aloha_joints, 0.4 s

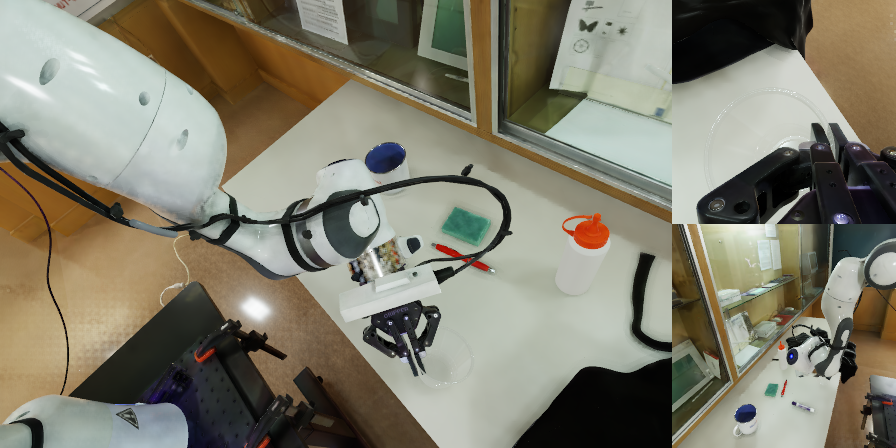R joints -5 36 -6 -125 -52 129 -26, 414 -222 82, -36 -62 -70, -86 50 0, 8. Camera 380 -383 700, 17 61 -77, 70 -63 -34
[-0.090, 0.634, -0.108, -2.177, -0.913, 2.253, -0.454, 0.09]

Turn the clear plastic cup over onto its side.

[-0.211, 0.603, -0.024, -2.118, -0.932, 2.178, -1.298, 0.00]
